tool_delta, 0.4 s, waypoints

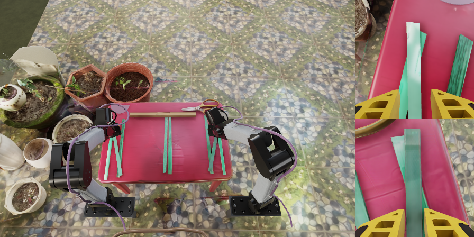R 191 979 450, 11 90 42, 97 0 -24, 14. L -337 963 445, -12 88 45, 96 -1 28, 25. Camera 995, -1 88 47, 100 1 0

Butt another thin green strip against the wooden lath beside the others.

R502498489499498500486 L498500502500499500501
